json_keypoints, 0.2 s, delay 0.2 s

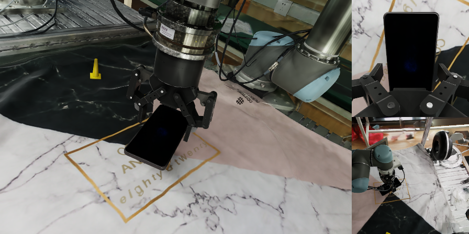R 481 45 74, 0 1 -100, 41 -91 -1, 87. Camera 757 252 370, -66 -45 -60, -68 70 22
{"arm": {"points": [481.3, 44.3, 194.2, 458.9, 94.0, 74.6, 502.6, -4.0, 73.8]}}

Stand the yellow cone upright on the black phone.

{"arm": {"points": [469.9, -24.4, 226.0, 447.9, 24.8, 106.3, 491.2, -72.2, 105.6]}}
